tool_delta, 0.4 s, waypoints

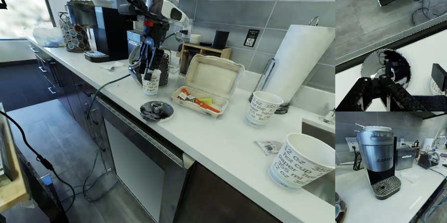R -65 164 455, -22 97 -12, -44 2 90, 63. Camera 302, 5 56 83, 100 -9 0

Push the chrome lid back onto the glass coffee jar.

R456463540497526500500
